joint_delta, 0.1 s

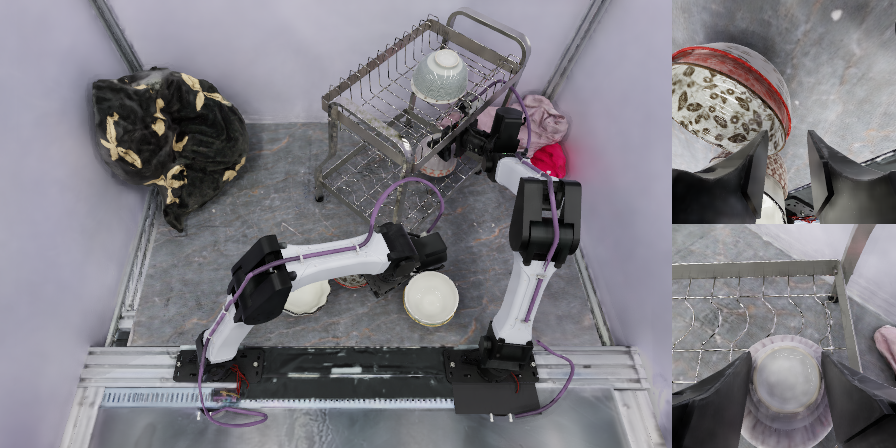R joints -6 121 82 17 -48 -16, 563 -235 139, 68 69 -23, 71 -70 -1, 57. L joints -70 122 103 -69 -18 -10, 177 -39 79, 30 7 -95, -81 -50 -29, 31. Camera -170 9 954, 50 3 -87, 1 -100 -3

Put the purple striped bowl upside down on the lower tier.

R500501502495500499522 L499501504495498504469
